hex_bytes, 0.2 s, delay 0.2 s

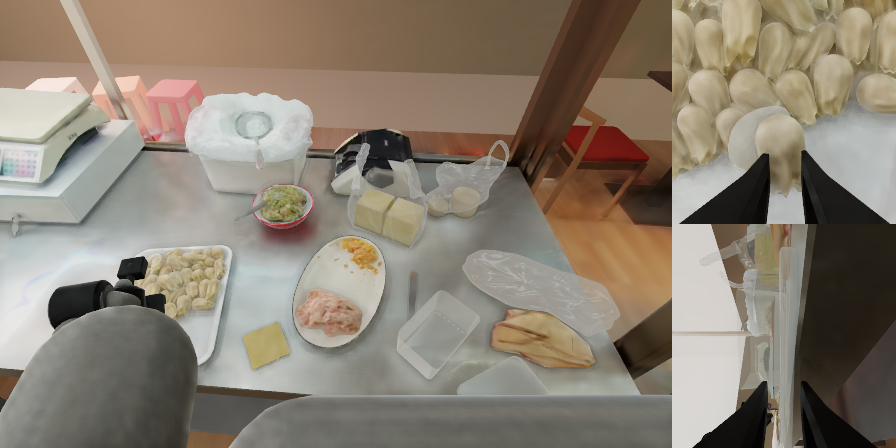R 346 675 160, -41 0 91, 0 100 -1, 20. L -373 618 340, -10 90 42, 97 0 23, 19. Base. Camera 681, 0 71 71, 100 0 0

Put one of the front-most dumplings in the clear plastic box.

800800800800800800C217F17FB80280A7F97FBCFF800800800
